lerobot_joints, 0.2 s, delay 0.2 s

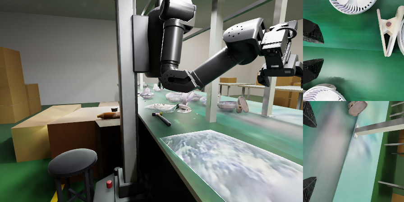R joints 4 -6 -46 -130 32 46 93, 378 -437 210, 75 32 -58, 39 -92 0, 92. L joints 118 81 91 -75 -4 -15 -56, 264 710 116, 1 12 -99, -100 -6 -2, 29. Camera -282 -860 264, 26 95 -18, 96 -26 -1
{"right_j1.pos": 3.9, "right_j2.pos": -6.4, "right_j3.pos": -46.3, "right_j4.pos": -129.6, "right_j5.pos": 31.6, "right_j6.pos": 46.3, "right_j7.pos": 92.5, "right_grip.pos": 100, "left_j1.pos": 117.8, "left_j2.pos": 81.1, "left_j3.pos": 91.5, "left_j4.pos": -75.1, "left_j5.pos": -4.4, "left_j6.pos": -15.2, "left_j7.pos": -56.5, "left_grip.pos": 31}

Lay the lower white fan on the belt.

{"right_j1.pos": 3.9, "right_j2.pos": -6.4, "right_j3.pos": -46.3, "right_j4.pos": -129.6, "right_j5.pos": 31.6, "right_j6.pos": 46.3, "right_j7.pos": 92.5, "right_grip.pos": 100, "left_j1.pos": 112.5, "left_j2.pos": 72.7, "left_j3.pos": 78.2, "left_j4.pos": -77.8, "left_j5.pos": 1.3, "left_j6.pos": -9.9, "left_j7.pos": -51.4, "left_grip.pos": 33}
